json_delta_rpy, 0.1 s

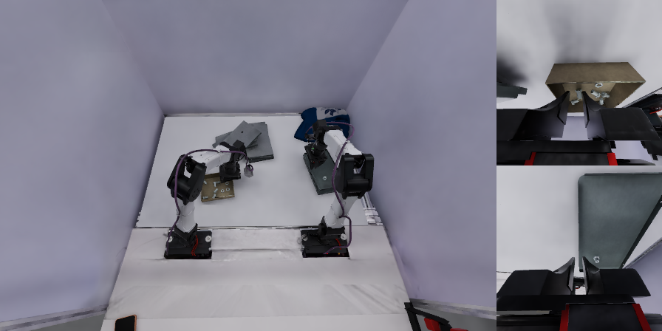R 334 -297 84, 7 2 -100, 19 -98 -1, 18. L 291 163 39, -2 6 -100, -99 -13 1, 29. Camera -167 40 969, 50 -1 -87, -1 -100 0

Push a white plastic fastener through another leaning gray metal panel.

{"left": {"grip": 0.33}}
